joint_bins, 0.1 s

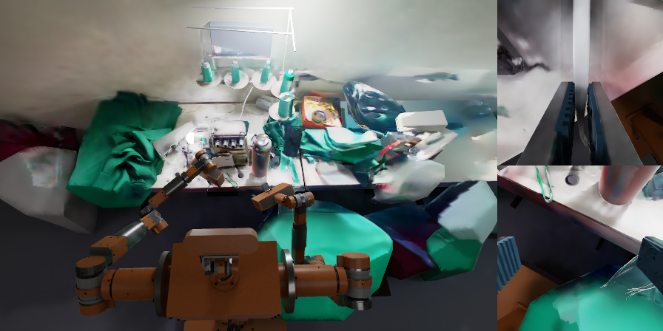R joints 115 -97 -97 -118 8 110 -15, 423 -143 134, 51 27 -82, 47 -88 0, 87. L joints -128 -97 141 -74 -23 99 -19, 539 107 21, 7 -5 -100, -55 -83 1, 8. Camera -120 -44 1336, 50 -3 -87, -2 -100 2

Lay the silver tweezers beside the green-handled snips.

128 128 128 128 128 128 128 254 128 128 128 128 128 128 128 0
